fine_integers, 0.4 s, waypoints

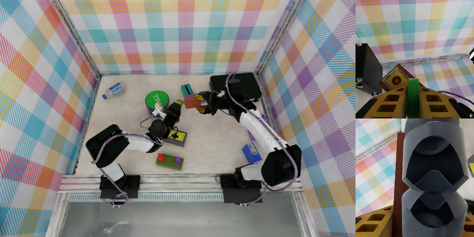R 317 -86 273, 34 85 -40, -60 -13 -79, 40. L 328 -2 249, 88 -46 16, -17 2 98, 9. Camera -172 1 967, 50 1 -87, -1 -100 -1
31740,-8614,27271,-17824,8762,918,4034,32819,-163,24950,12858,7245,9511,934

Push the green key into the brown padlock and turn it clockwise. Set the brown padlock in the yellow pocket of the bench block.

32375,-8515,27175,-18218,11991,4789,0,32291,-376,24508,13071,7130,9303,0
